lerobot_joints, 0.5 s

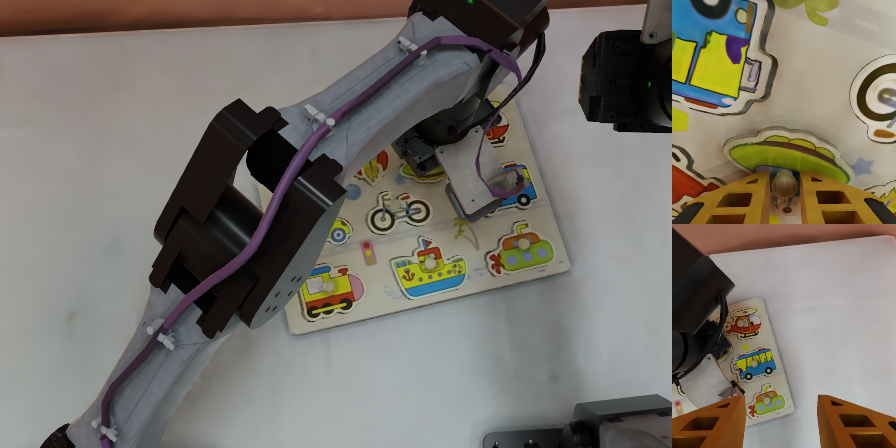R joints 3 70 81 -71 5 7, 276 -229 262, 50 -6 -87, -10 -99 1, 33. L joints -46 138 117 -69 0 106, 323 -106 22, 0 0 -100, -47 88 0, 11. Camera -5 15 810, 31 -2 -95, -6 -100 0
{"right_j1.pos": 3.2, "right_j2.pos": 69.7, "right_j3.pos": 80.8, "right_j4.pos": -71.3, "right_j5.pos": 4.9, "right_j6.pos": 7.3, "right_grip.pos": 35, "left_j1.pos": -46.1, "left_j2.pos": 137.9, "left_j3.pos": 116.8, "left_j4.pos": -69.0, "left_j5.pos": 0.4, "left_j6.pos": 105.7, "left_grip.pos": 12}

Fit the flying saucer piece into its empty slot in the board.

{"right_j1.pos": 3.2, "right_j2.pos": 69.7, "right_j3.pos": 80.8, "right_j4.pos": -71.3, "right_j5.pos": 4.9, "right_j6.pos": 7.3, "right_grip.pos": 36, "left_j1.pos": -46.1, "left_j2.pos": 137.5, "left_j3.pos": 116.0, "left_j4.pos": -68.0, "left_j5.pos": 0.4, "left_j6.pos": 105.9, "left_grip.pos": 6}
